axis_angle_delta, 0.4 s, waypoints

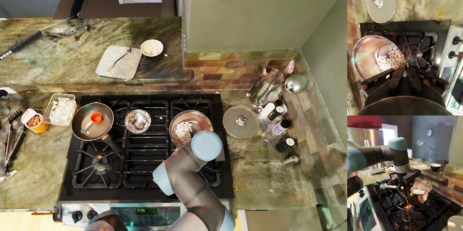R 398 -212 183, 24 2 -97, -97 -6 -24, 7. Camera 182 -134 915, 46 0 -89, -1 -100 0

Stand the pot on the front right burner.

position: -7.6 1.3 -1.6; rotation: 0.00 0.00 -1.00 22.7; gripper: 0.0
